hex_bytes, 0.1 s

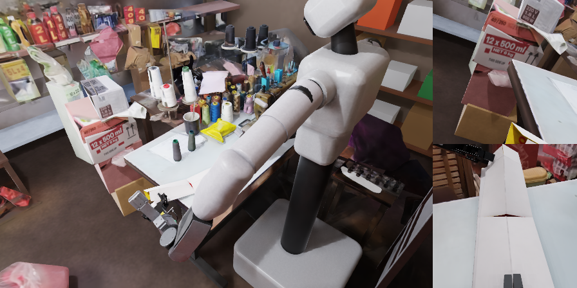R 7 830 857, -84 33 -44, -46 -1 89, 0. L -240 826 672, -46 35 82, 70 -42 58, 69. Camera 861, 0 63 78, 100 1 0

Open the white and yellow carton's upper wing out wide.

80B8017FF8048017F5FFF800800800800800800041
